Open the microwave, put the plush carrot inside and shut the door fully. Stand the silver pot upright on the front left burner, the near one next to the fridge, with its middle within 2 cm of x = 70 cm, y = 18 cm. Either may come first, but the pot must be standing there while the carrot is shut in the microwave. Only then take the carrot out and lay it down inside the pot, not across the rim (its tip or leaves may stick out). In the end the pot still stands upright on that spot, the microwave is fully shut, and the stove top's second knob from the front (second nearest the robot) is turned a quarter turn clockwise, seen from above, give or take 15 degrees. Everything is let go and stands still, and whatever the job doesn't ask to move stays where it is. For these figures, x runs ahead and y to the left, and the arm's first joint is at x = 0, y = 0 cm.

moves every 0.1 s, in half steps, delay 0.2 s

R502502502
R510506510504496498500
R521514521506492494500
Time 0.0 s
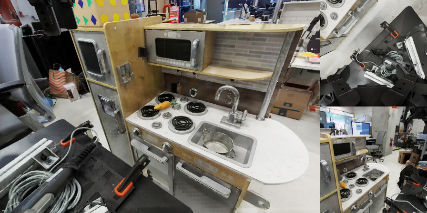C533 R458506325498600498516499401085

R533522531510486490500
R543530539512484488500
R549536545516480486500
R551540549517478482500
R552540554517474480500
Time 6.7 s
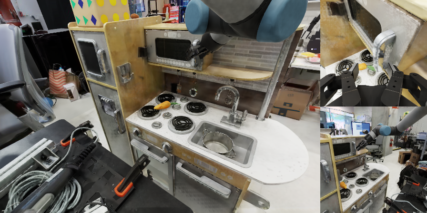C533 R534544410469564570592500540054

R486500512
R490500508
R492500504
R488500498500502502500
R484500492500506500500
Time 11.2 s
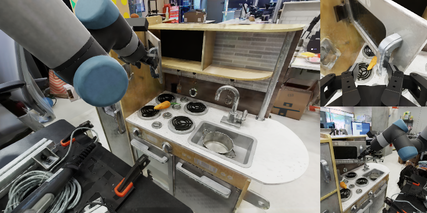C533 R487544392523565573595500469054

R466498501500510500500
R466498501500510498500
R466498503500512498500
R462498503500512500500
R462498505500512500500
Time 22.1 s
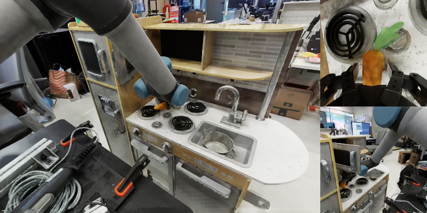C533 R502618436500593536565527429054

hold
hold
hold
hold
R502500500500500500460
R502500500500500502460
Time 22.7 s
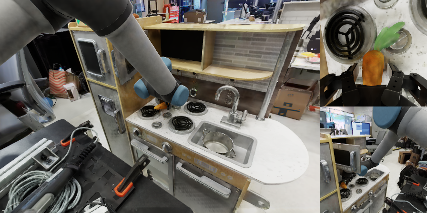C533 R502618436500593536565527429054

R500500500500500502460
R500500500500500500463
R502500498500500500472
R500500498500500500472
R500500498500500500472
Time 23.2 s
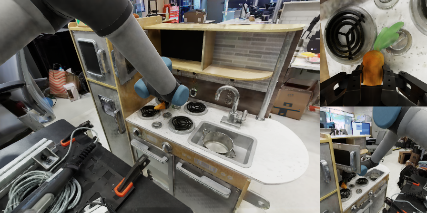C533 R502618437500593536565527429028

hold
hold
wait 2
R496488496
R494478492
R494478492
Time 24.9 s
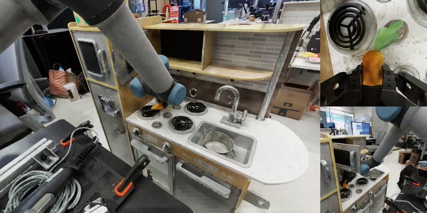C533 R498615432500593536565527429028

R494476486
R494476486
R498484494
R504492500
R504494502
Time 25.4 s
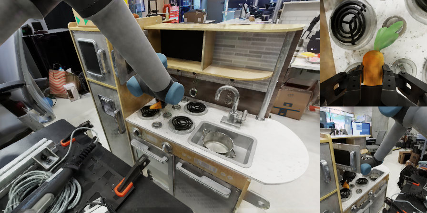C533 R496612429500593536565527429028

R504494502
R502494502
R502496502
hold
hold
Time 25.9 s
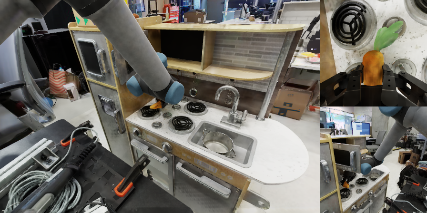C533 R497612429500593536565527429028

hold
R506486500504504500490
R522446501512518498490
R542392501524534497490
R554344496536548495490
R556314488544552497490
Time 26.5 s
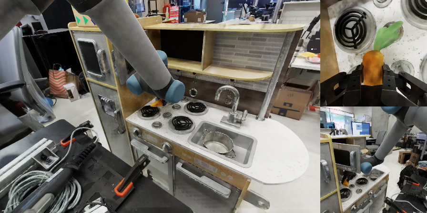C533 R499606430503591540561530427028

R549306477548552497490
R537316471546546499490
R523350471540536501490
R513402476526522503490
R504460488512510502490
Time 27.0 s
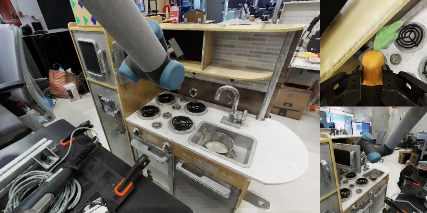C533 R510565426525573564532556424028

R500494496
R498504498
R498504498
R498504498
hold
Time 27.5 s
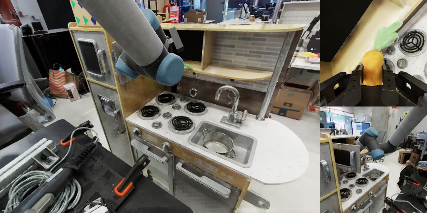C533 R512556424529567568526563427028

hold
R502502502500504500490
R512502506500512504490
R522500513502522508490
R531496519506534512490
R537494525508542512490
R541492529512548512490
R541488529514550512490
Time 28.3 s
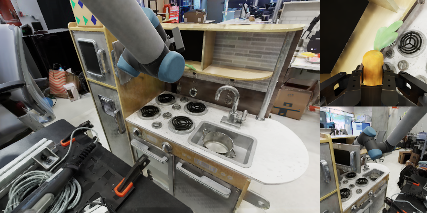C533 R516555426536568564511565425028

R539486527516550512490
R535484525516548510490
R527486523516542508490
R519490519514532506490
R510494512510518504490
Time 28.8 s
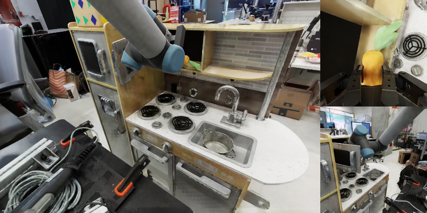C533 R526552431554565554477573435028

R504500508504508502490
R498502506
R498502504
R496502504
R498502504
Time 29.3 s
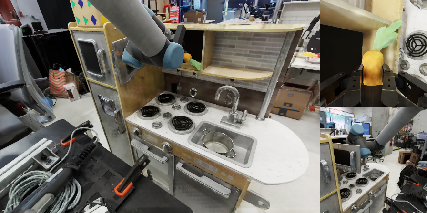C533 R528550433558564550467575443028

R498502504
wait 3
R504504504
R508506508
R510508512
R508506512
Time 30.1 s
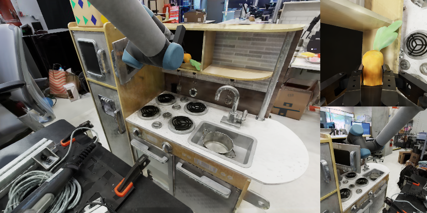C533 R528551434558564551468575443028

R506506510
R506504508
R506504508
R506504508
R504504506
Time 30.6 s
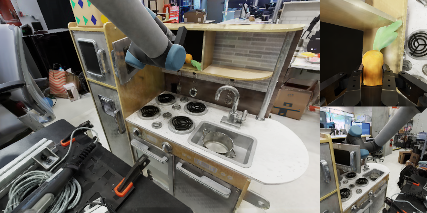C533 R530552436558564551468575443028

R504504504
R502504504
R504504504
R502504504
R504504504
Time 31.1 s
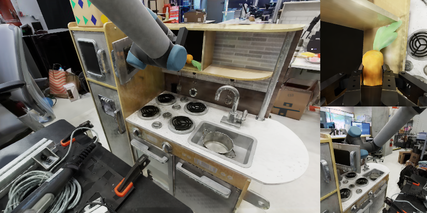C533 R531553437558564551468575443028

R504504504
R504504504
R504502504
R502502504
R502502504
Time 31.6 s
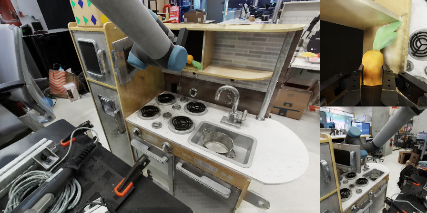C533 R531554438558564551468575443028

R502504504
R504504504
R504504504
R502504502
hold
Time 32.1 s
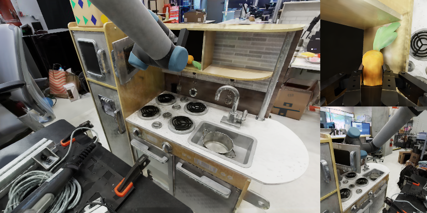C533 R532554439558564551468575443028

hold
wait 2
R500500500500500500514
R500500500500500500514
R500500500500500500514
R500500500500500500509
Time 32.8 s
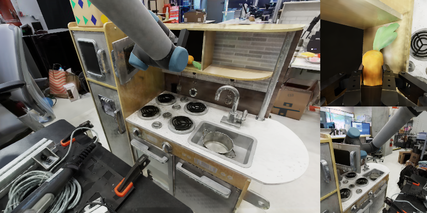C533 R532555439558564550467575443028

hold
hold
hold
hold
hold
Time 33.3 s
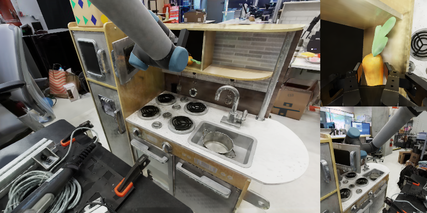C533 R532554439558564551468575443042

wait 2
R494492494
R486484488
R480478483
R484480488
R486478486
R487476482
R483472477
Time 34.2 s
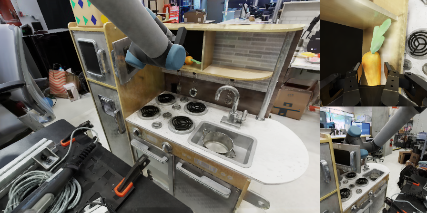C533 R529552437558564550467575442042

R485472478
R487472478
R492478484
R498484490
R502490496
